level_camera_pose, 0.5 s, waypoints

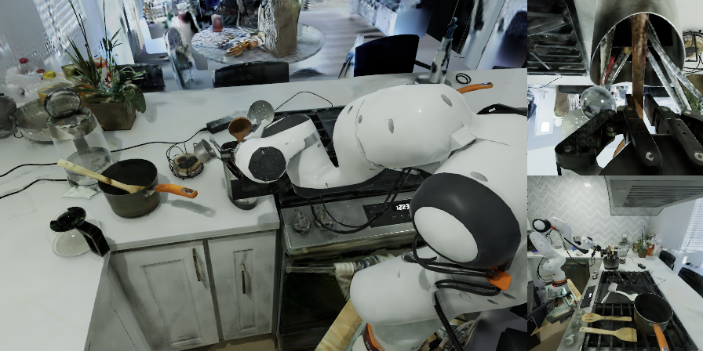R -64 575 778, -20 52 83, -97 -1 -23, 20. Camera 769, 0 65 76, 100 0 0
R484644445480552583403499477020

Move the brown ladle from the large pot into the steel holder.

R484643445480552583403499477004
